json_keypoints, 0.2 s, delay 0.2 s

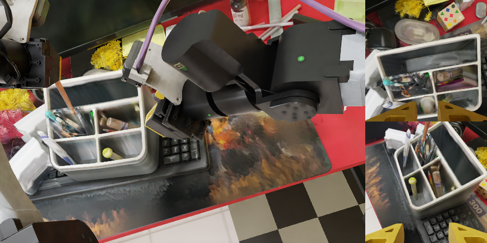R 214 134 274, 47 71 -53, 84 -53 3, 29. L 322 283 312, 50 -10 -86, -36 -93 -10, 11. Camera -110 45 735, 53 11 -84, -21 -94 -26
{"right": {"points": [158.0, 48.9, 338.4, 193.2, 146.8, 273.7, 234.5, 120.7, 275.2]}, "left": {"points": [261.7, 295.2, 415.0, 316.1, 268.7, 310.2, 327.3, 297.2, 313.3]}}

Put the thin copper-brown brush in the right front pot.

{"right": {"points": [158.0, 48.9, 338.4, 193.5, 146.6, 273.8, 234.2, 120.9, 275.2]}, "left": {"points": [241.9, 264.2, 390.0, 288.5, 234.0, 283.1, 297.8, 251.7, 284.0]}}
